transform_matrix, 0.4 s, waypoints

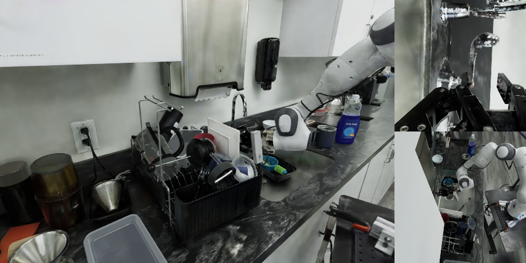R 655 -297 238, 98 1 -20, 20 -3 98, 40. Camera 244 552 622, 55 -76 -35, -81 -58 -1
matrix: -0.006 0.203 0.979 0.655 0.999 -0.035 0.013 -0.297 0.037 0.979 -0.202 0.238; gripper: 0.040

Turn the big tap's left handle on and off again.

matrix: 0.035 0.175 0.984 0.680 0.999 0.009 -0.037 -0.297 -0.015 0.984 -0.175 0.222
